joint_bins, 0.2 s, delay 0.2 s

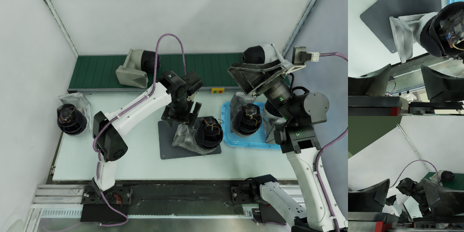R joints 10 49 62 15 -32 57, 230 -145 513, 64 65 41, 73 -34 -59, 85. L joints -50 115 117 -83 2 -30, 228 1 186, 8 -15 -99, -35 -93 11, 77. Camera -175 8 951, 51 2 -86, 1 -100 -2

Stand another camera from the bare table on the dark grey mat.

128 128 128 128 128 128 255 128 128 128 128 128 128 223
